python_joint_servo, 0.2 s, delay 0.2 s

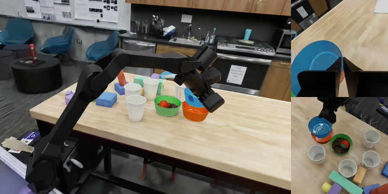R joints -37 125 116 -33 -7 9, 491 -344 116, 66 -35 -67, -61 -77 -19, 1. Camera -192 -419 443, 79 40 -47, 48 -87 6
arm.servo_j([-0.645, 2.175, 2.020, -0.577, -0.114, 0.165])
arm.gripper.move(0.001)

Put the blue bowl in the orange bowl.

arm.servo_j([-0.643, 2.178, 1.905, -0.465, -0.106, 0.161])
arm.gripper.move(0.000)
